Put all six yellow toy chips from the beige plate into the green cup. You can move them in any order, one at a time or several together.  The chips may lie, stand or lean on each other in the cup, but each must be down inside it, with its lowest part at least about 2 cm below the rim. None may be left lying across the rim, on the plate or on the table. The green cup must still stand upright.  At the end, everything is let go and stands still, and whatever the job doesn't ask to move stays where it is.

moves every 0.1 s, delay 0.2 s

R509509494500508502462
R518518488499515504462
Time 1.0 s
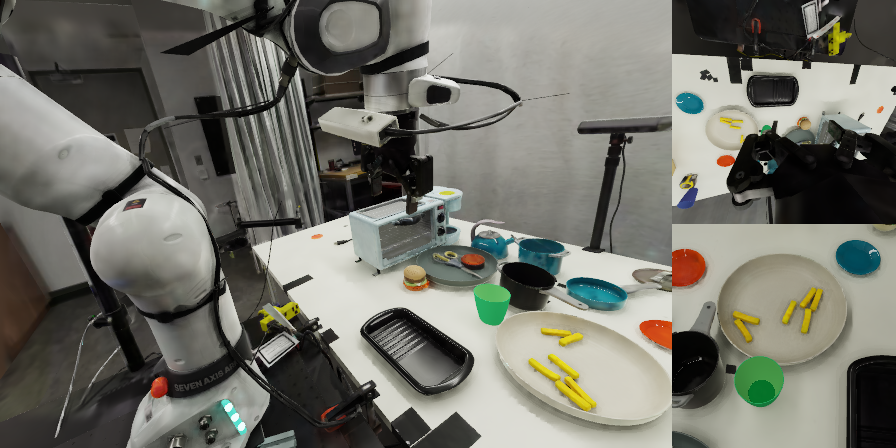C519 R522540371495596526448475582087e413448319

R527527483499522505464
R533532480499525506475
R535533480499526507485
R536532481499527507500
R537530481499527507500
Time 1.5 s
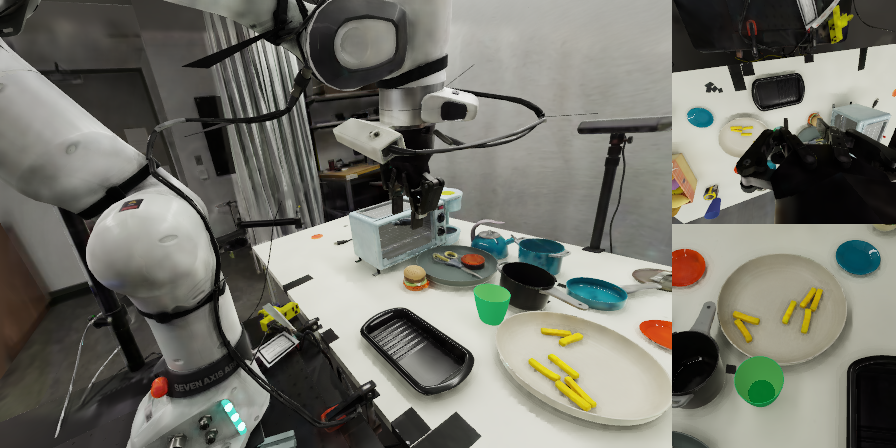C519 R528547366496597526467474591052e419446322

R538528481499527507500
R539528481500527507500
R539528481500528507500
R539529480499528507500
R539530480499527507500
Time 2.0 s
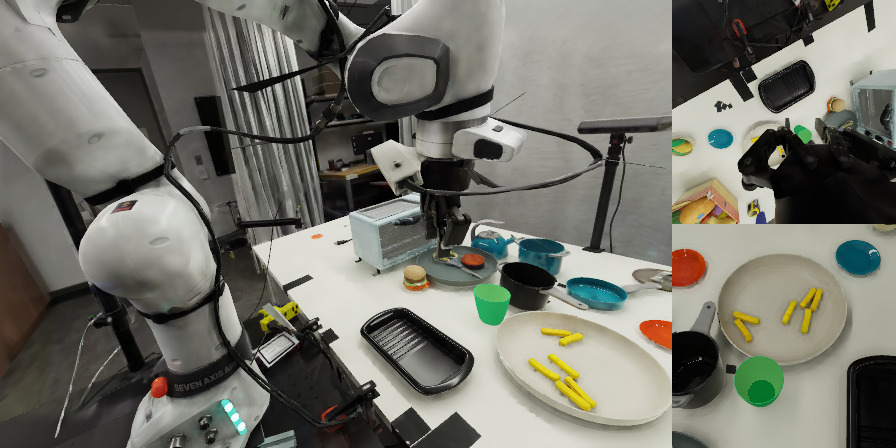C519 R540560358496596526503474597049e436443329

R540530480499527507500
R540530480499527507500
R540530480499528507500
R540530480499527507500
R540531480499527507500
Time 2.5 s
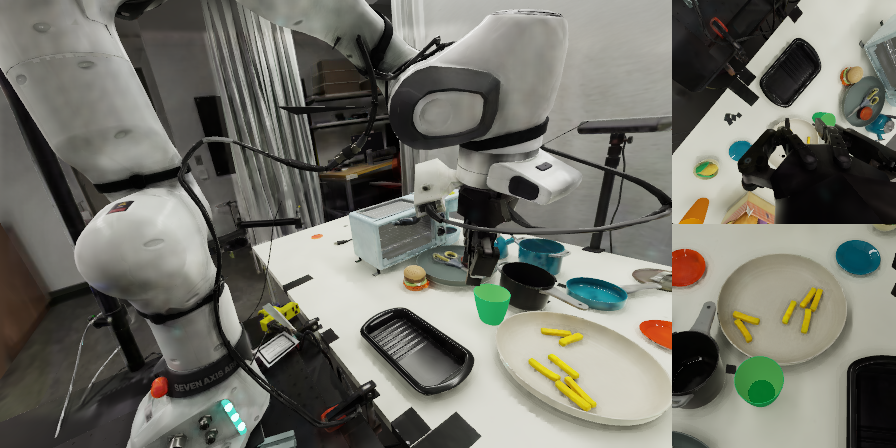C519 R551571351497597526537477590049e453444334

R540531479499527507500
R540532479499527507500
R540532479499528507500
R540533480499528506500
R540533480498527506500
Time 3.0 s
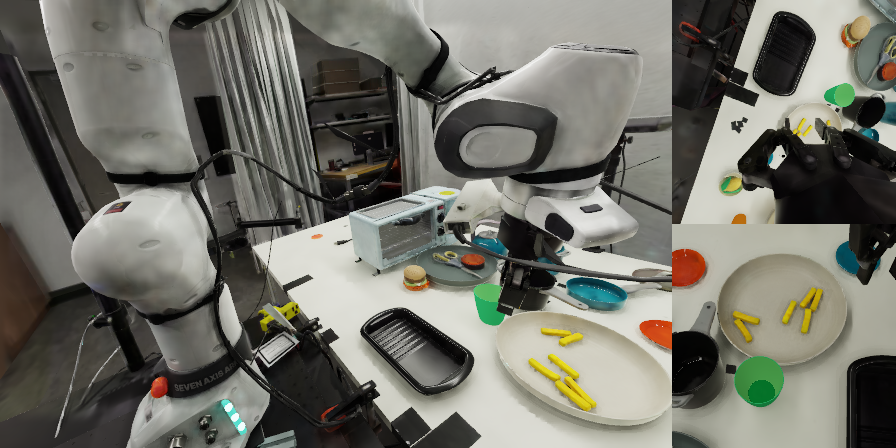C519 R562580344496597525563483575049e468448338

R539534480498527506500
R539534480499527506500
R538535480499527506500
R537536480499527506500
R535536482499527506500
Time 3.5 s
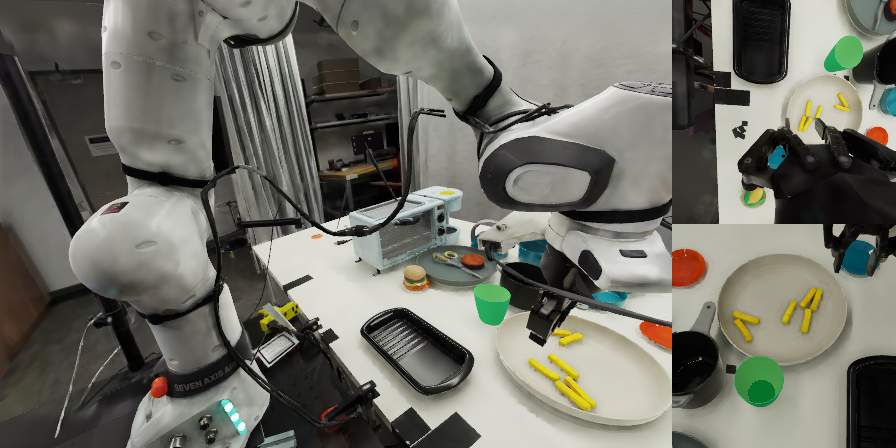C519 R573592337497597524586490551049e483456341

R532534485500525506500
R527528488500520505500
R522525491500515503500
R517521494501511502500
R514517496501508502500
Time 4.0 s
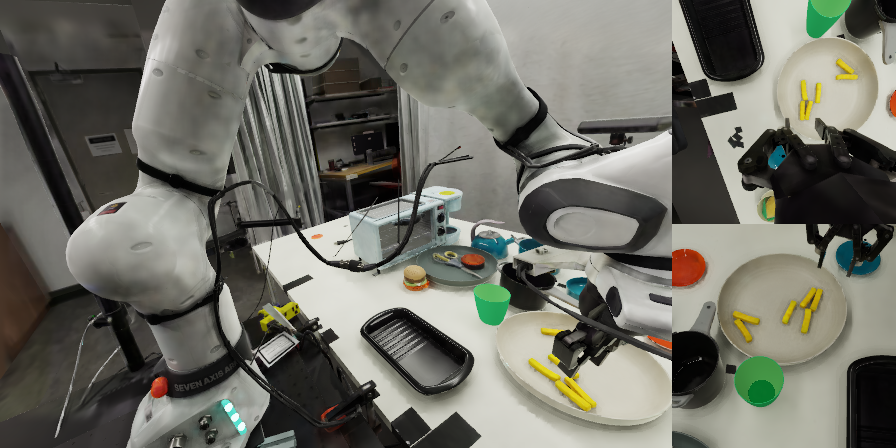C519 R583605331497597523597498523049e496467343

R512514497501507501500
R511511498501506501500
R510510499501505500500
R509509499502505500500
R509509498502505500500
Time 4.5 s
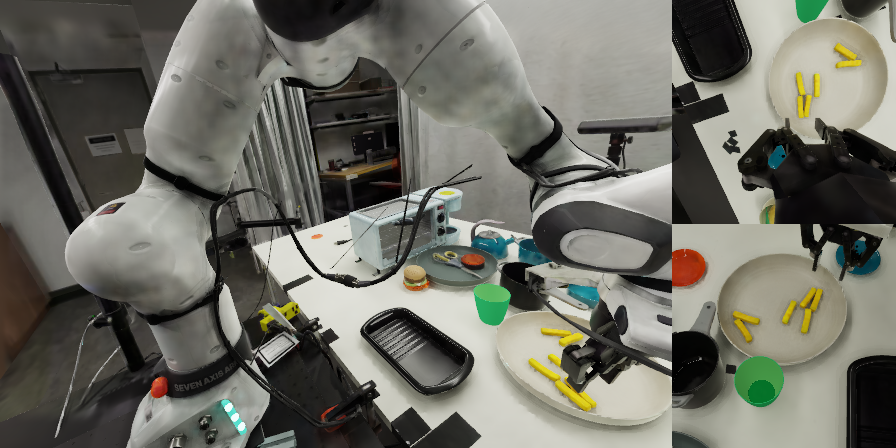C519 R585611330496597523599500517049e500472343

R509509498501505500500
R508507499501504500500
R508504501501503500500
R507502501502503499500
R506500502502503499500
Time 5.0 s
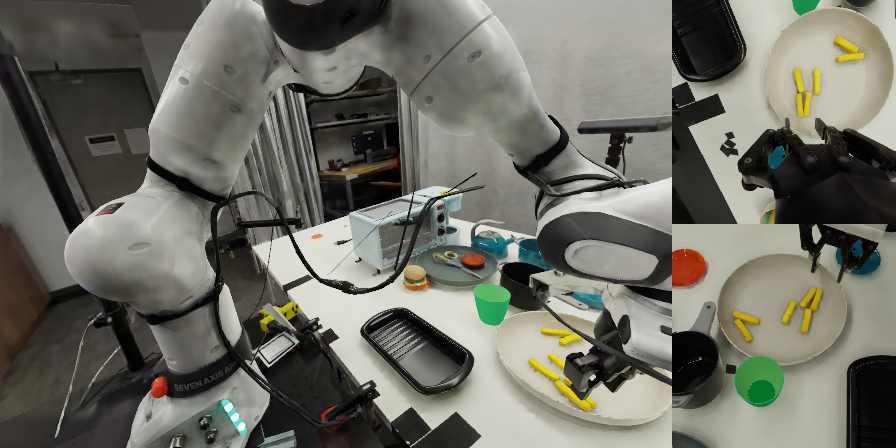C519 R586614329496597522599501514049e502474343

R506500501502503499500
R505500501
R505500501
R503501501
R502501501
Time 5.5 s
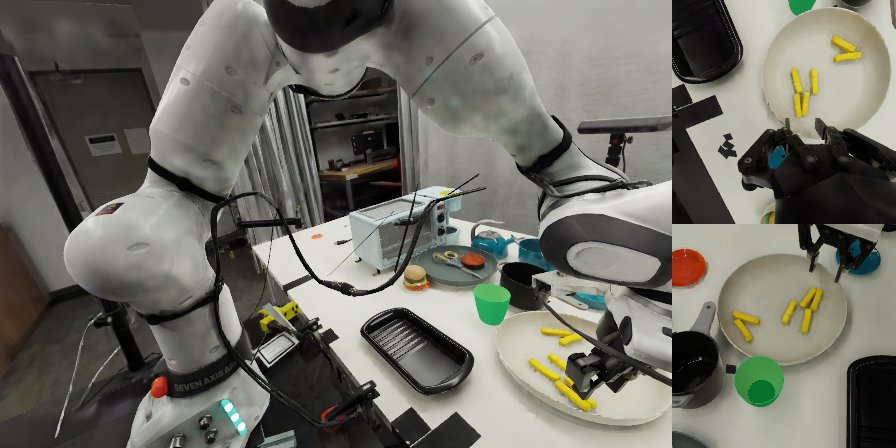C519 R587614329497597523599500512049e503475343

hold
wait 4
R499504509
R499508518500498500500
R499508517
R498512516
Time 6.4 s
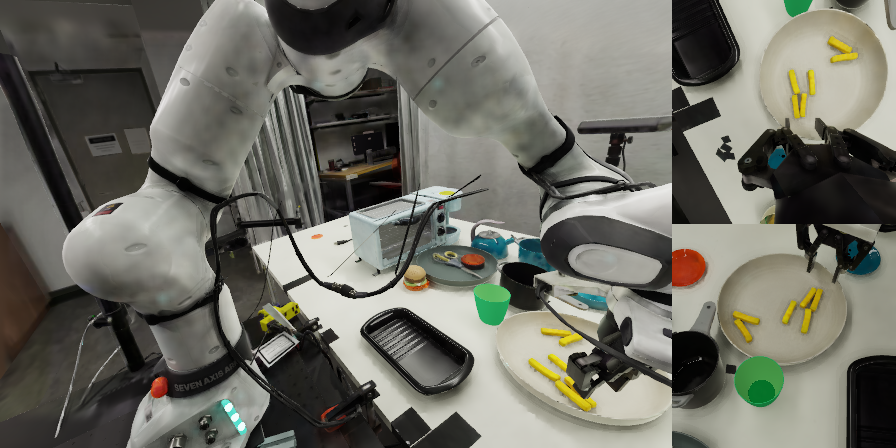C519 R588615330497597525599500511049e503475343

R498514513
R499515512
R499511508
R500511505
R500510502
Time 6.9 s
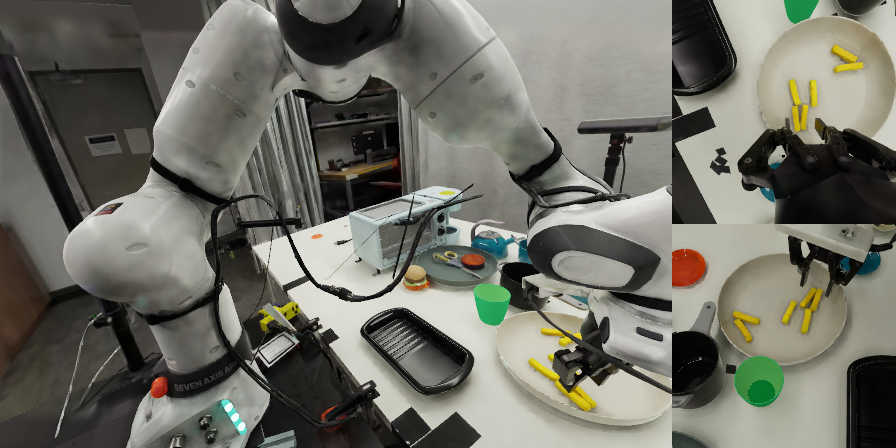C519 R587619336497597525599500513049e504477344

R500510501
R500510500
R501510500
R501510501
R501508501
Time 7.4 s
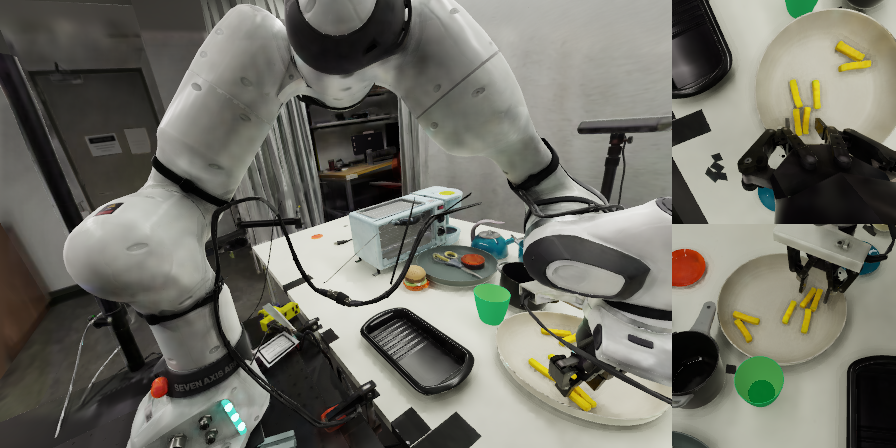C519 R587623337497597525599500512049e506479345

R501506500
R501503500
hold
hold
hold
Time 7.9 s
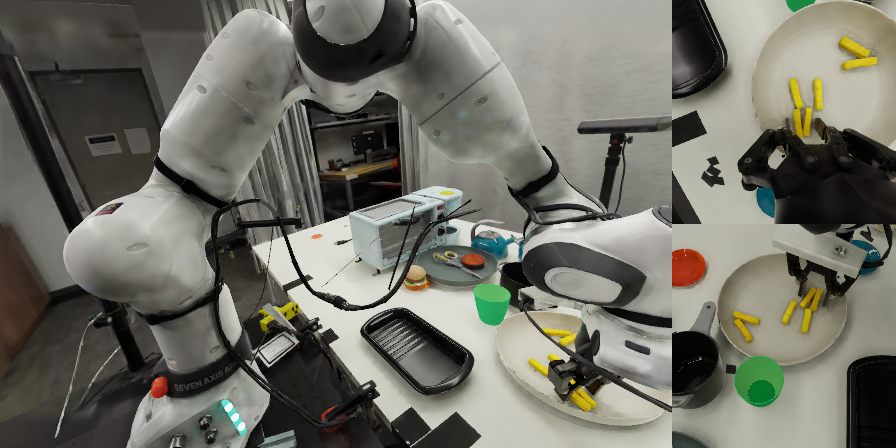C519 R587625337497597524599501512049e507481345

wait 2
R499500500500498500460
R499500499500499500460
R499500499500499500460
R499500499500500500464
R499500499500500500474
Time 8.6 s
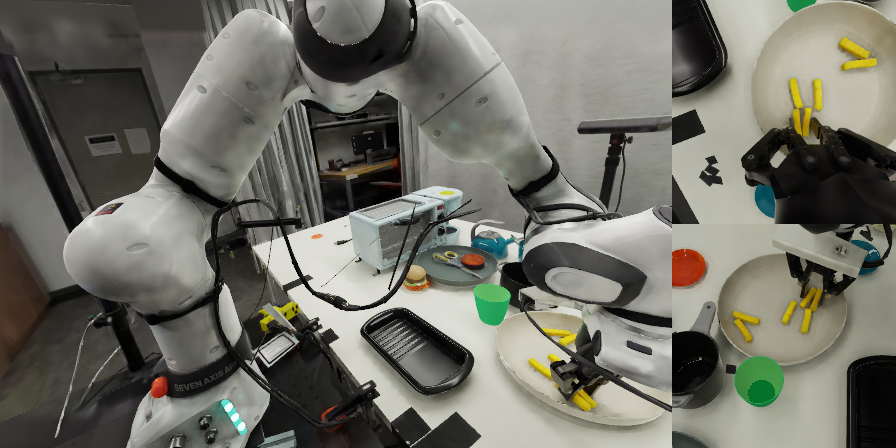C519 R587625337497597524599500513031e507481345

R499500499500500500480
R499500499500500500480
R499500499499500500480
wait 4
R498483501497500500490
R498466503494500500490
R495451518488500499490
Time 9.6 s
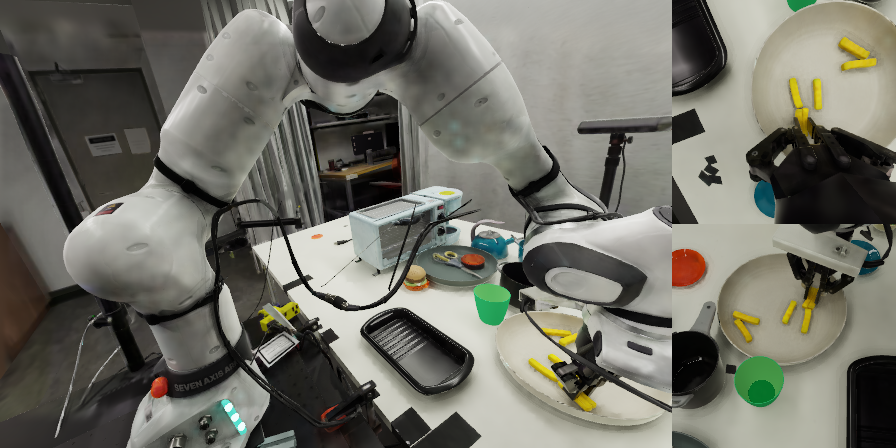C519 R587625337497597524599500513020e506480346

R490439534484501499490
R484444546483501499490
R480454550484501499490
R479464546485502498490
R482477527489502499490
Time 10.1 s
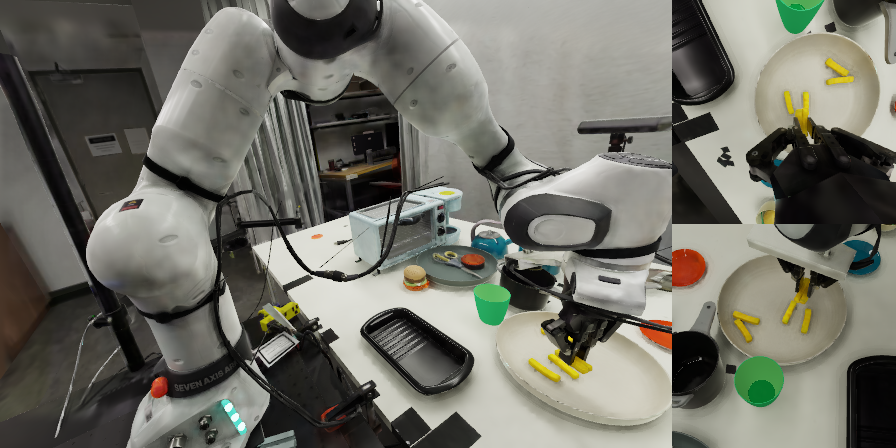C519 R589611345499600508599500515020e499473356

R484481525489502499490
R485482526488502499490
R486480533486502498490
R488483529490502499490
R487485533490502499490
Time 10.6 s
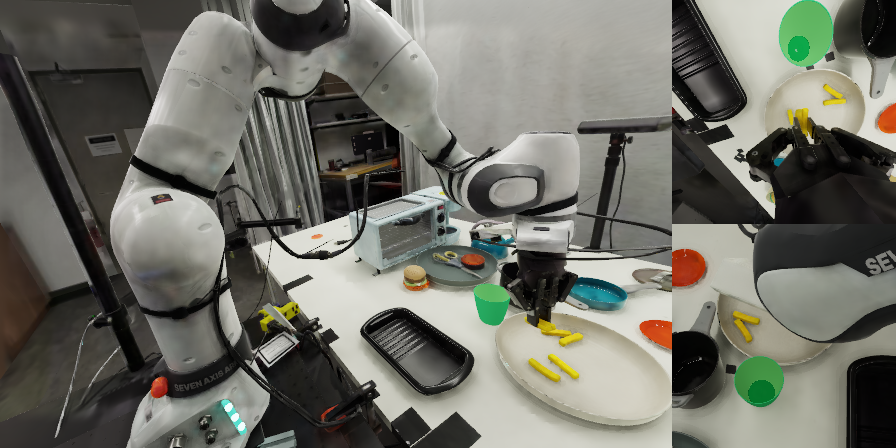C519 R585604359501600492599500515020e489469367

R486486532488502500490
R486487532487502500490
R489489528489502500490
R493492525489502499490
R497495519489502499490
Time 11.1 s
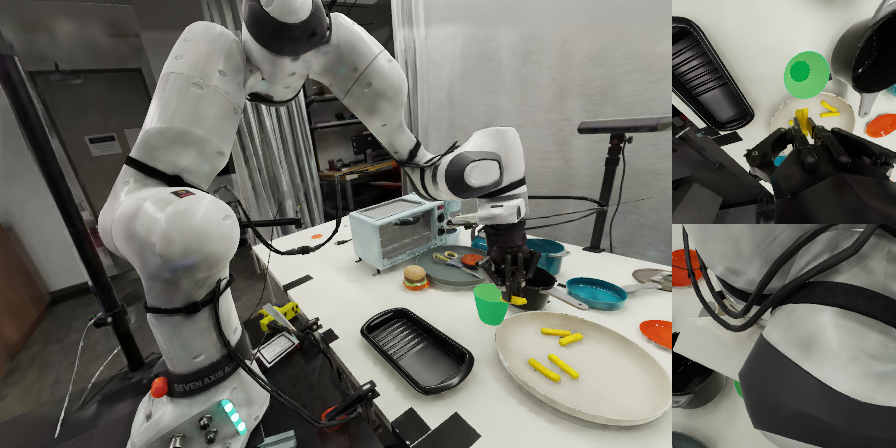C519 R580600376504598479599499515020e482468376

R499497515489502500490
R500498513490502500490
R501498511491502500490
R502497508492502500490
R502496506493501500490
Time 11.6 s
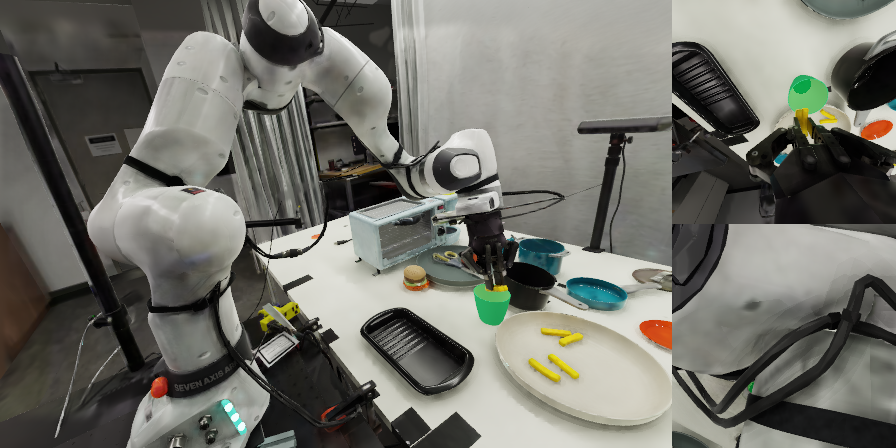C519 R577600384504595471599500515020e478470382

R502495506493501499490
R501495506494501499490
R500495507494502499490
R500496504494502500490
R501495501495502500490
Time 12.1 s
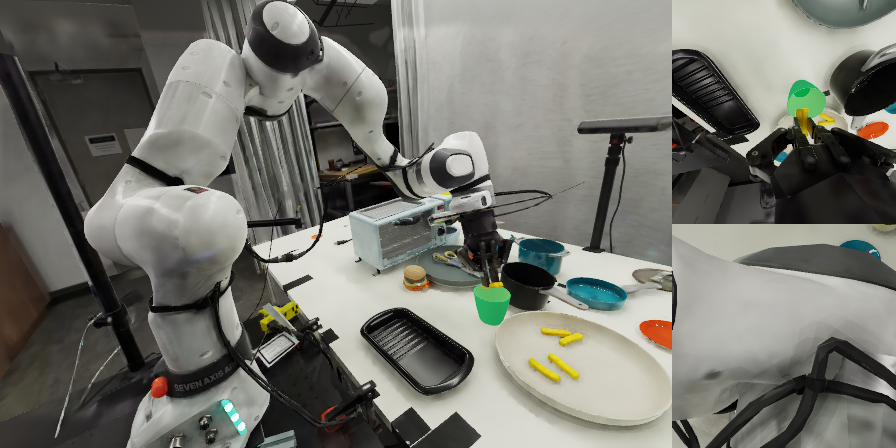C519 R577600387505594467599500515020e478472385

R502495498496501500490
R503495497496501500490
R502495497496501500490
R502495498496501500490
R501496499497501500490
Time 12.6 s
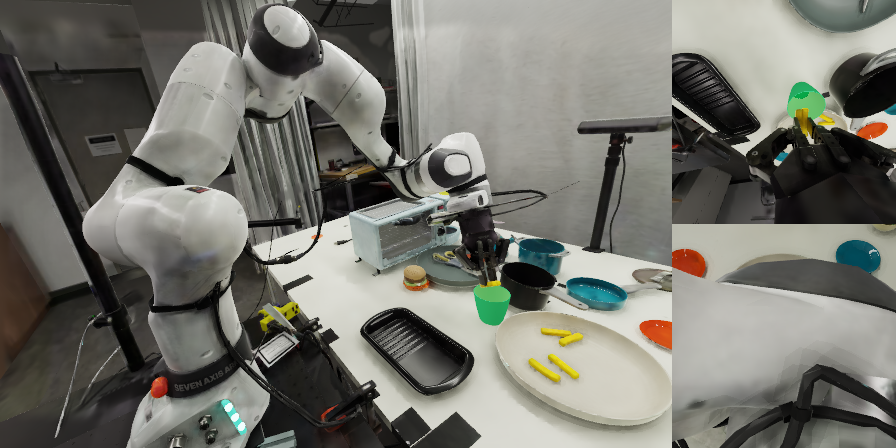C519 R577600388505594465599500514020e477473386

R501498499
hold
hold
hold
hold
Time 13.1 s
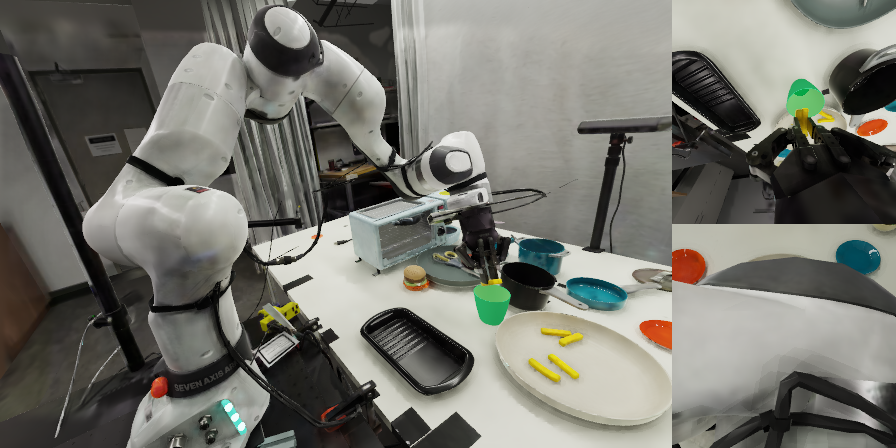C519 R578599388505593462599500514020e478474387

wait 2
R504502507
R508504514
R508514513
R505525510
R503535506
R502541504
R504538505503501500490
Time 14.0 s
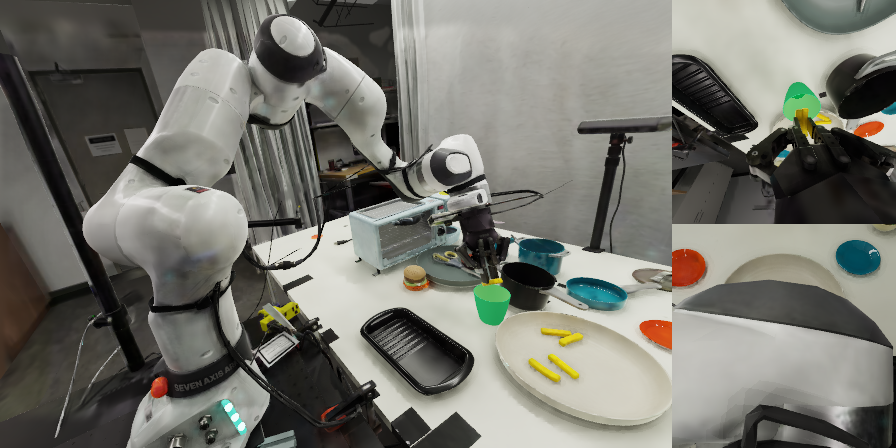C519 R579601390506592460599500514020e479477388

R505533505504501500490
R505525506505501499490
R505518507505501499490
R504512507505501499514
R503508508505501500508
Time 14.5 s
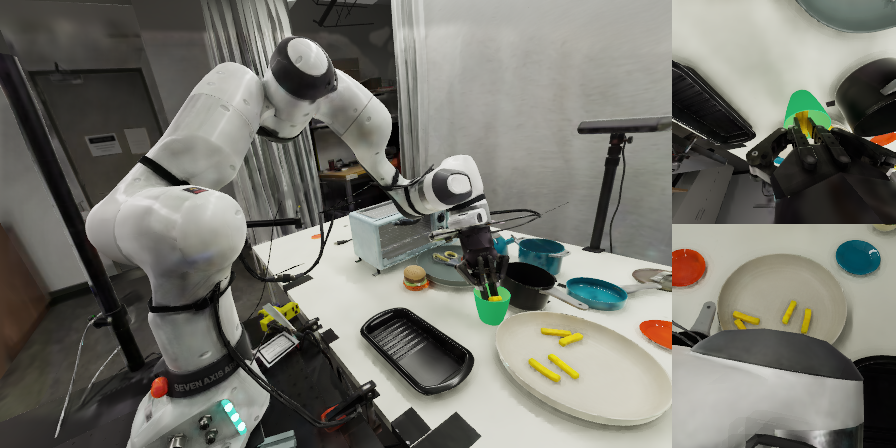C519 R579612389505591459599501514020e482483391

R502506508505501500508
R502506507505501500500
R501506506505501500500
R501506506505501500500
R501505505504501500500
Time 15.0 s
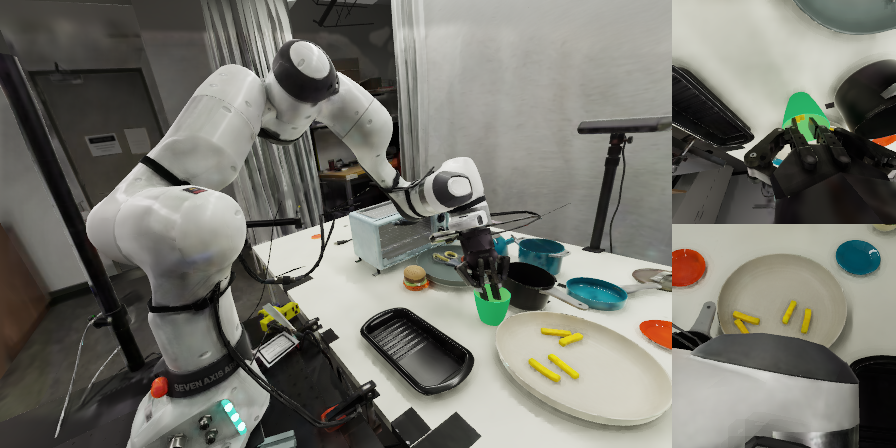C519 R579614390505591460599501514027e482484392

R501503503
R501501502
hold
R500482500501498501500
R499463500502498501500
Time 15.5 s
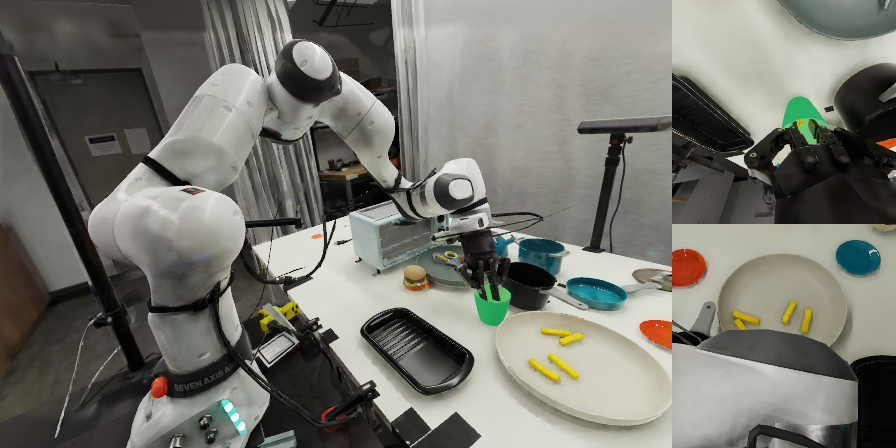C519 R580615391505593463599500512027e483484391

R501458486507498502500
R500457472511497504500
R496464463513497505500
R495476455515497505500
R494486455516497505500
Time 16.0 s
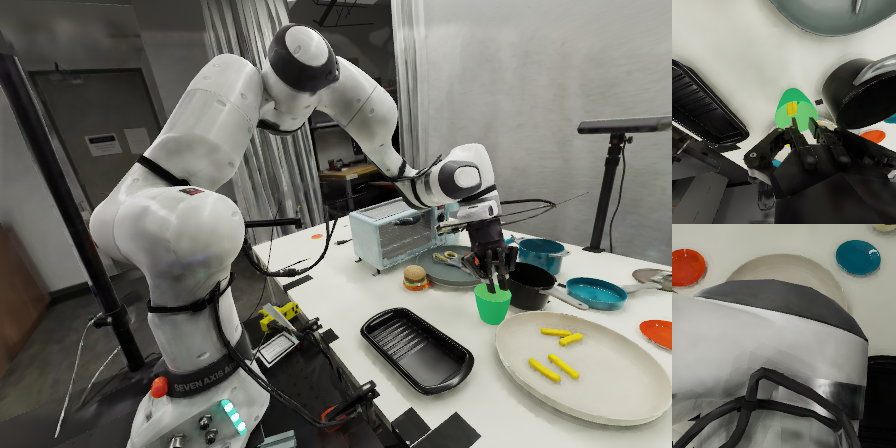C519 R584606388506595468599499516027e484479386

R493494457516496505500
R494499458517495504540
R495501459517495504540
R495502460516495504540
R496504461516495504531
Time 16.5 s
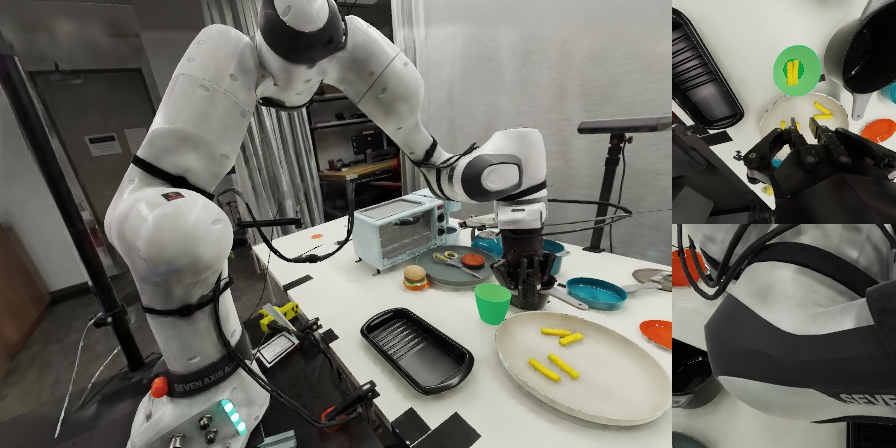C519 R587603370501599487598501520035e489472372

R497507463516495504521
R497508466515496504511
R496506477511497503500
R496507484510497503500
R496509490509497504500
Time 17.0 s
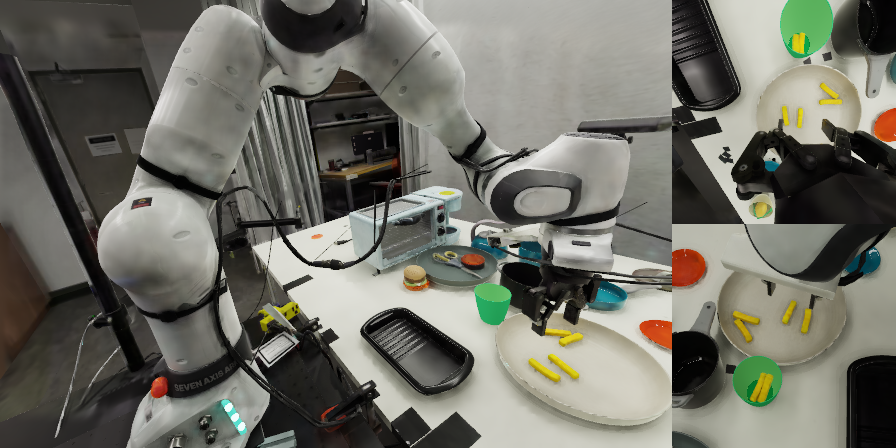C519 R589607353498600507597500524071e496471358

R496511492508497504500
R497513491507497504500
R497513491505498504500
R497512493504498504500
R497511495504498504500
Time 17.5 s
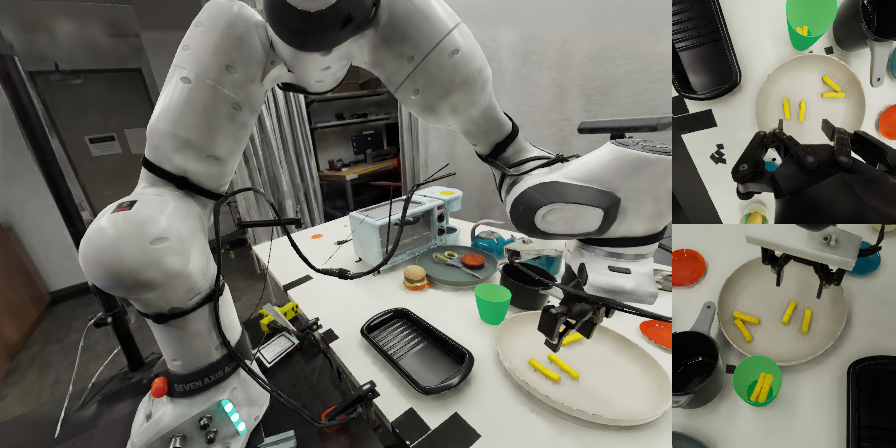C519 R590609347497599517596498527070e499472351

R497510496504498504500
R497510495504499504500
R497509495504499504500
R496508497503499503500
R495506500502499503500
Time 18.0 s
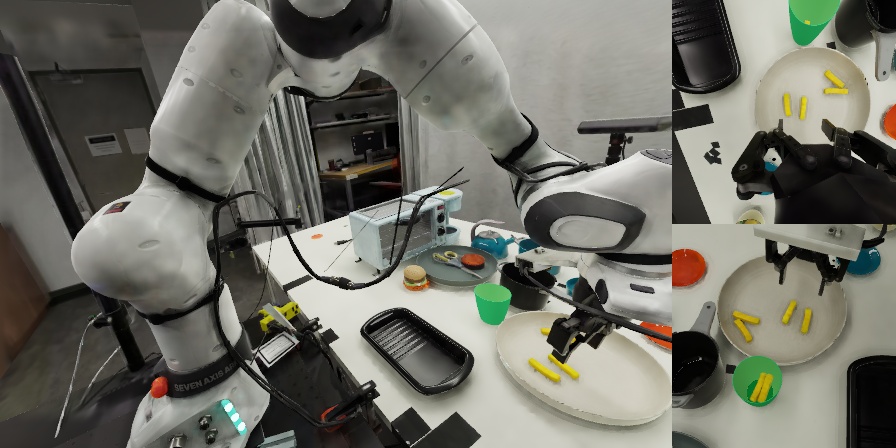C519 R591611344496598521596498528070e502474348

R494505502501499503500
R494504503501499503500
R494504503500499503500
R495504501
R497503500
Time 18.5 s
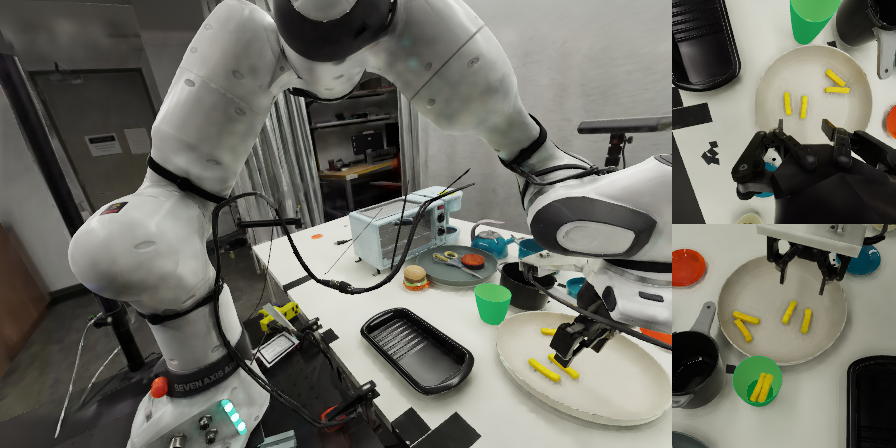C519 R591612343495597523596498529070e503475347

R498502499
hold
hold
hold
hold
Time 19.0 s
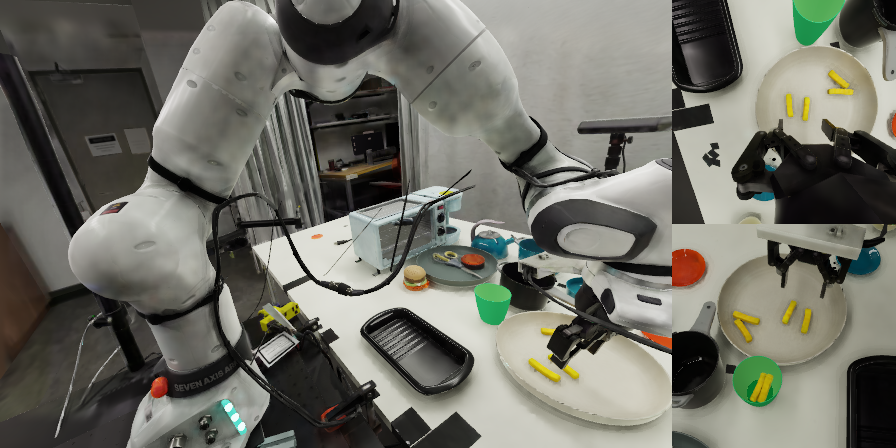C519 R590613344493597524596500529070e503476347

hold
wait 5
R496506507
R494511515
R495511514
R495515514
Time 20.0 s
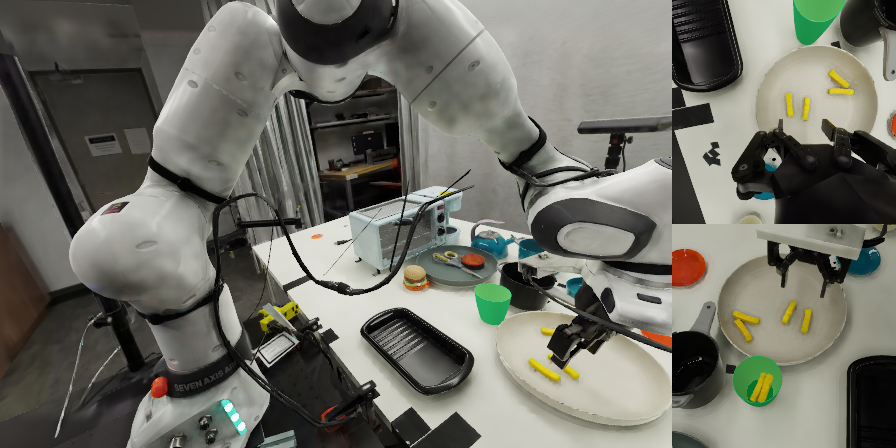C519 R589614344492597523595501530070e503477348

R497517512
R499518510501503498500
R500514507501503498500
R502512506501504498500
R503511504501504498500
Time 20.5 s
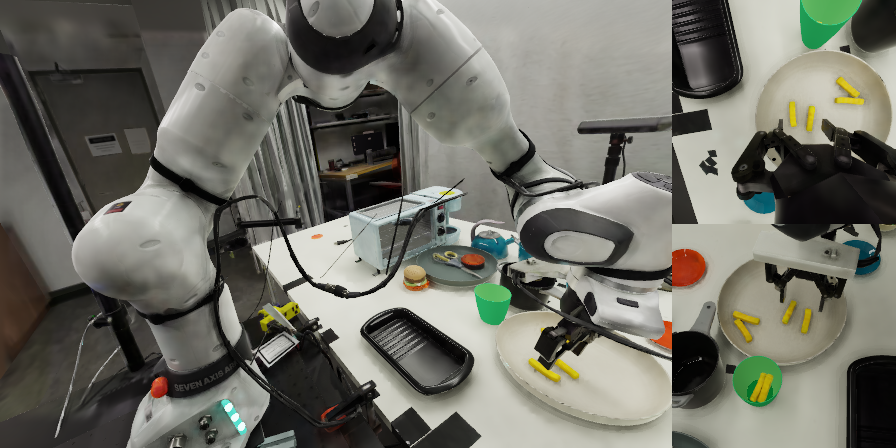C519 R587619348490597522595503532070e504479350

R504511504501504497500
R505511504502503497500
R505512505502503497500
R506512505502503497500
R507509504502503497500
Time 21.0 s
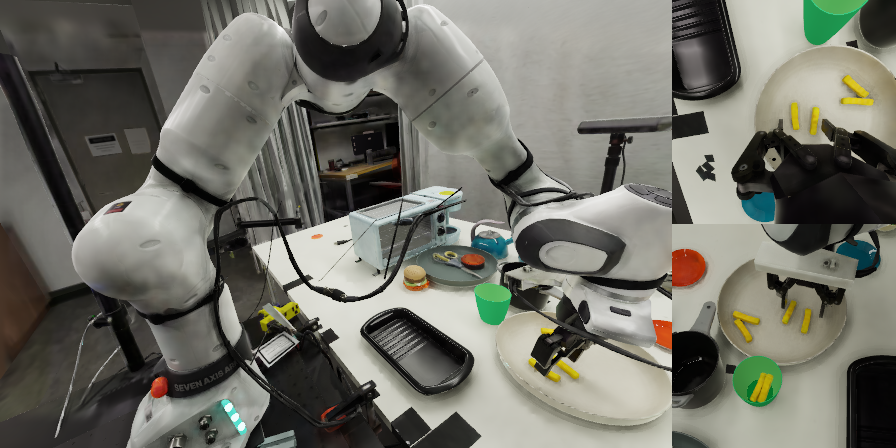C519 R586622348490597521595503531070e505480350

R507506504502502497500
R507504503502502497500
R508502504502502497500
R507502504502502497500
R507502504502502497500
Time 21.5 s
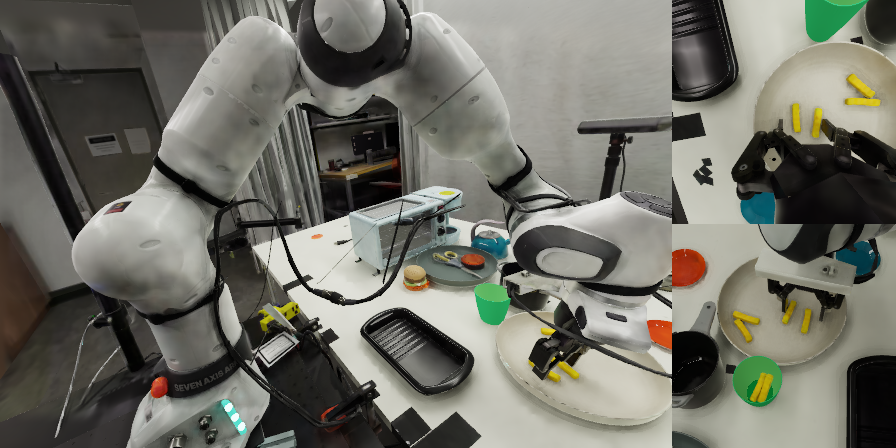C519 R586625348490597521595503531070e506482351

R506502503502502498500
R504502501
R502501500
hold
hold
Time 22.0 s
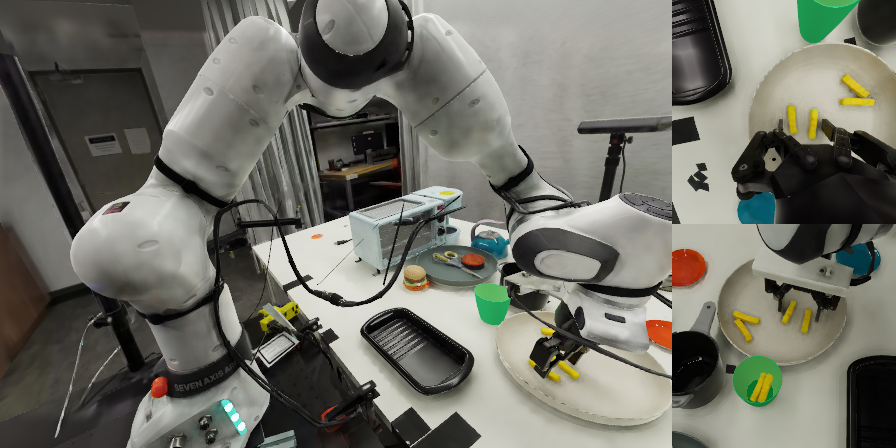C519 R588625349492597523596501529070e507482350

hold
hold
hold
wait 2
R500499499500500500460
R500499499500500500460
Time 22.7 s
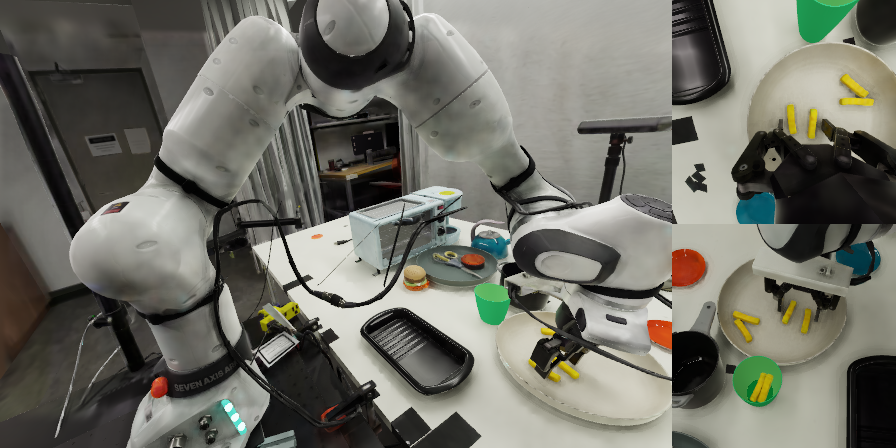C519 R588625349492597523596501529070e507482350

R500499499500500500460
R500499499500500500460
R500499499500500500460
R500499499500500500463
R500499499500500500473
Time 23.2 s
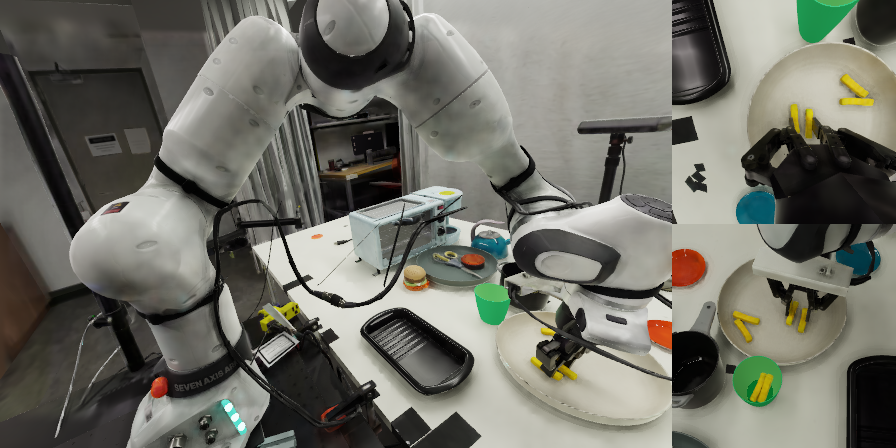C519 R588625349492597523596501529027e507482350

R499500500500500500480
R499500500500500500480
R499500500500500500480
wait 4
R499484500498498498490
R499468501495495497490
R497455509491490494490
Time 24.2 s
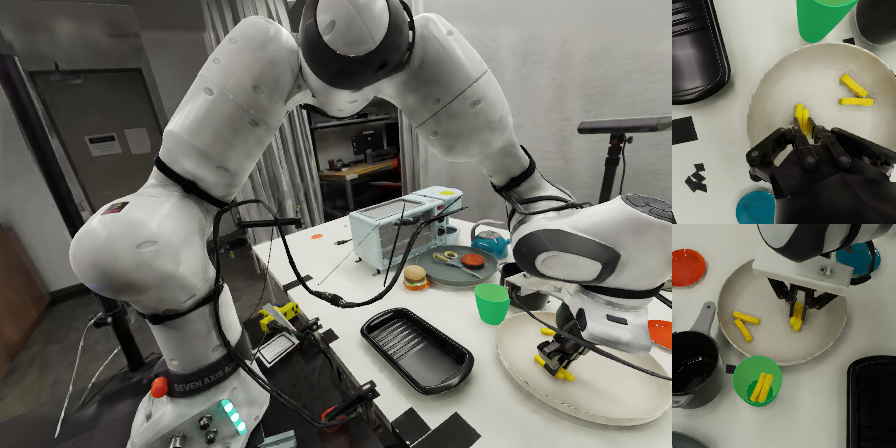C519 R588625349493597523596500529020e506481350

R492446518486486492490
R486447530484484491490
R481451537483484490490
R478460540483485491490
R478467539484486491490
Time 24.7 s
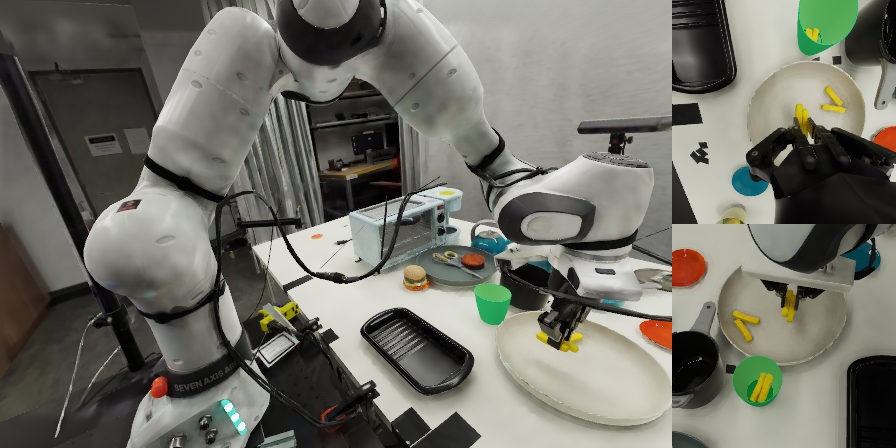C519 R591612354500599511590495543020e499474356

R482477527487490493490
R484481527488490493490
R486482528487489492490
R488485523489491493490
R488486529489491493490
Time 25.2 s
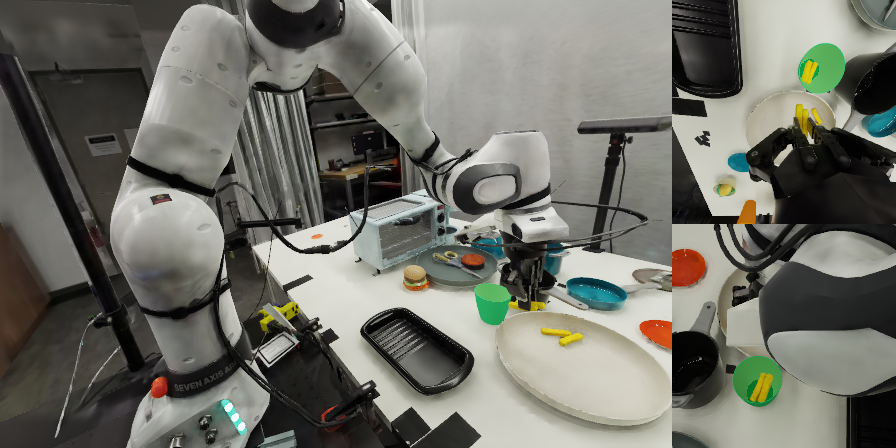C519 R586602369510599494580495560020e487467366

R488488529489491493490
R490488528490491493490
R492491519493494494490
R494494515494495495490
R496496511494495495490
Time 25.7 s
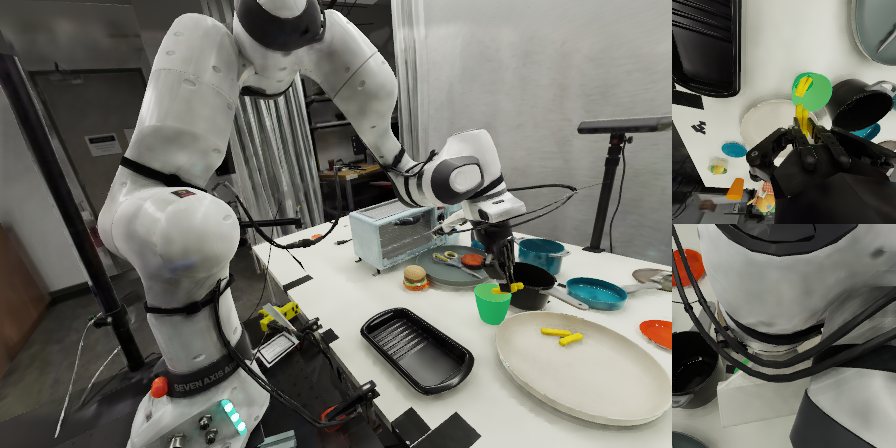C519 R583599381520597484571497571020e480465374

R498497511493496495490
R498498511494496495490
R499499511494497495490
R500500509495497496490
R500500508495497496490
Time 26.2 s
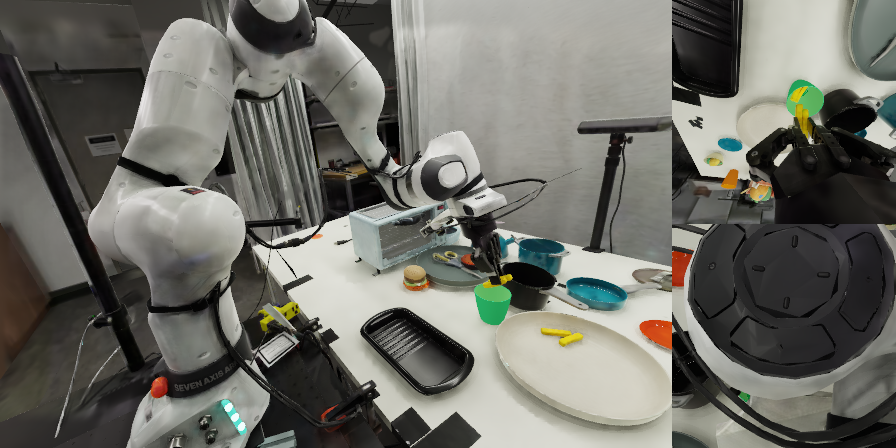C519 R581598387525595480566499575020e476465378

R501499508495497496490
R501499507496498496490
R502499505496499496490
R502499502497499497490
R503499501498500497490
